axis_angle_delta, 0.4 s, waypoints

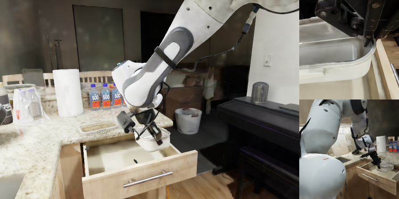R 581 99 17, -4 -43 -90, -100 9 1, 5. Camera 1 427 358, 87 -43 -24, -45 -89 -1

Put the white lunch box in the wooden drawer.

position: 2.1 -0.4 -5.3; rotation: 0.16 0.99 -0.06 1.2; gripper: 0.0
